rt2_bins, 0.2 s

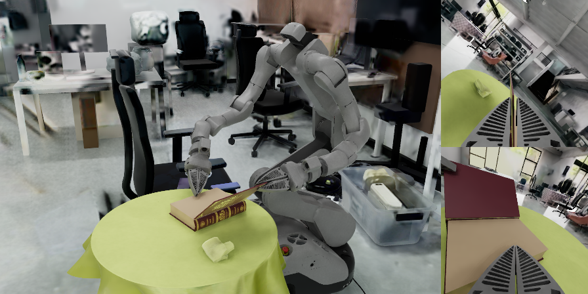R 574 333 55, 32 86 -40, 93 -21 30, 0. L 409 518 138, 98 18 -4, 16 -69 71, 10. Camera 970 1691 748, -32 -88 -34, -94 34 0

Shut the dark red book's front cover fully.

0 128 128 128 128 128 128 254 128 128 129 129 128 128 234
